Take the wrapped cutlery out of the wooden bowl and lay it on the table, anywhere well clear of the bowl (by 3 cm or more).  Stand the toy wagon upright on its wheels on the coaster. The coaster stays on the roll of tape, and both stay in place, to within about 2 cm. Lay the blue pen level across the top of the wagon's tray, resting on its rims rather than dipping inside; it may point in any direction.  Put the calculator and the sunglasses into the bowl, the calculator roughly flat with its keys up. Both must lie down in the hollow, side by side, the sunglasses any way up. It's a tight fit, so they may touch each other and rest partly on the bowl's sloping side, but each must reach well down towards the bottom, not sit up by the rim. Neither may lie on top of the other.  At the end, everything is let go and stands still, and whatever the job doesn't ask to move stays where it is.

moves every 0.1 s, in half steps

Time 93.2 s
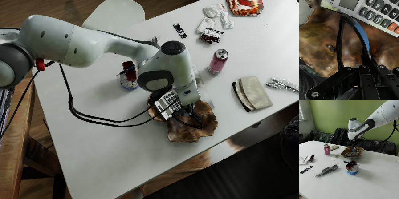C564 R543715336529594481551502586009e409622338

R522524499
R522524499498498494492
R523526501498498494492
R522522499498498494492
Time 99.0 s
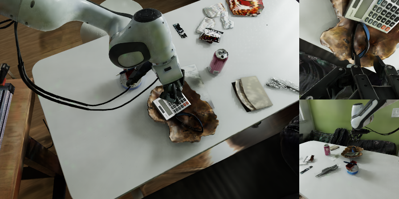C564 R527687339532593479551502586029e394589347

hold
hold
hold
hold
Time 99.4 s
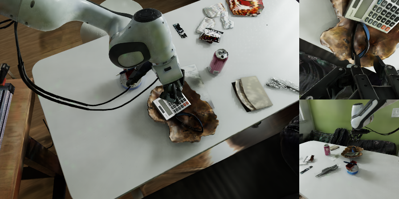C564 R527687339532593479551502586029e394589347

hold
hold
hold
hold
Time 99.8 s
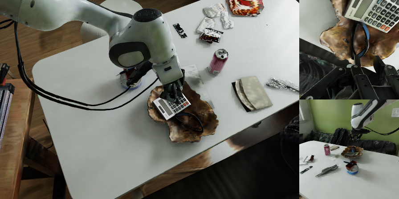C564 R527687339532593480551502586029e394589347

done
